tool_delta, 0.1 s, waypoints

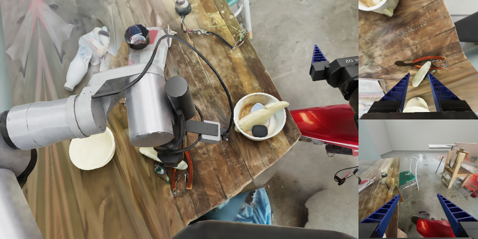R 261 522 377, -4 27 96, 100 -1 4, 103. L -123 636 198, 3 100 3, -5 3 -100, 52. Camera 714, -17 90 39, 98 18 0

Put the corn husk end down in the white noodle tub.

L483506502498499515501
